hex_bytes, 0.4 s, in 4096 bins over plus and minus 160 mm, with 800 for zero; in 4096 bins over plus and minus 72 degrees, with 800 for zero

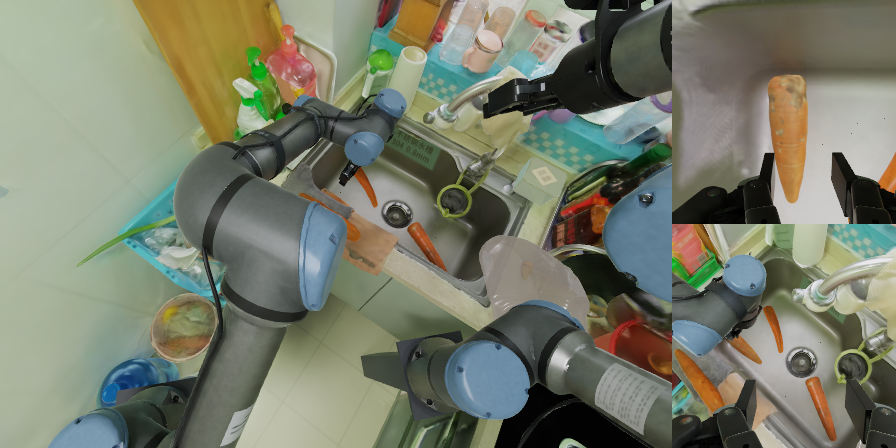R 285 325 342, -10 87 49, 98 2 17, 62. L 94 806 516, -24 97 -6, 52 18 84, 40. Camera 759, 7 91 40, 100 -8 0

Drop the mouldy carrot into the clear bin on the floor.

80080080080080080049177785A9CD8378897EF416
